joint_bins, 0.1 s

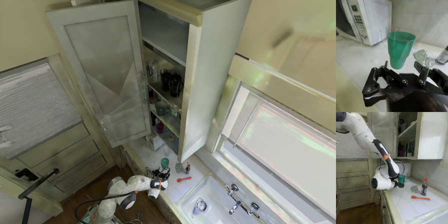R joints -16 27 3 -126 140 134 16, 668 -63 62, 89 27 -37, 30 -95 1, 90. Camera 106 -507 1749, 54 38 -75, 58 -82 0

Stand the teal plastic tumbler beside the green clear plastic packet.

127 120 128 122 125 129 130 255
